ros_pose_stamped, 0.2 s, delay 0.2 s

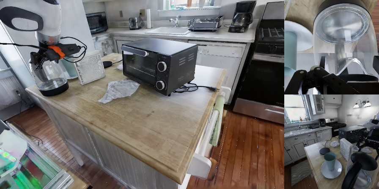R 347 200 165, -2 62 -79, -100 -1 1, 80. Camera 30 -583 391, 69 47 -55, 52 -85 -8
pose: {position: {x: 0.3465, y: 0.1996, z: 0.1651}, orientation: {x: -0.671, y: 0.665, z: 0.236, w: 0.227}}
gripper: {position: 0.0804}

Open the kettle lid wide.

pose: {position: {x: 0.3461, y: 0.2221, z: 0.2000}, orientation: {x: -0.667, y: 0.663, z: 0.244, w: 0.238}}
gripper: {position: 0.0810}
